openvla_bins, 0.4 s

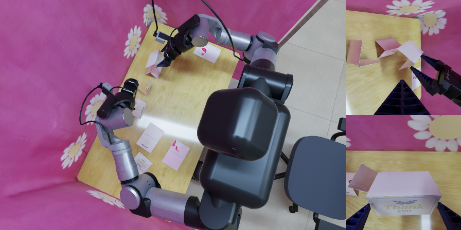R -64 -287 1095, -68 19 71, 20 -88 43, 95. L -162 -149 971, 11 -62 78, 29 -73 -62, 0. Camera 1193, -1 -17 -99

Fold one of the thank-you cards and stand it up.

136 98 150 144 148 134 217 128 128 128 128 128 128 0
